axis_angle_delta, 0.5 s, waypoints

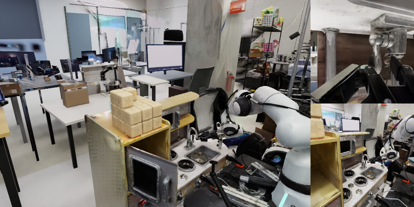R 729 -286 86, 81 44 -39, -46 89 2, 32. Camera -146 862 863, 73 -60 -33, -63 -78 0

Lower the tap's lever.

position: -0.4 0.3 -0.5; rotation: -0.68 0.73 -0.07 4.7; gripper: 0.0
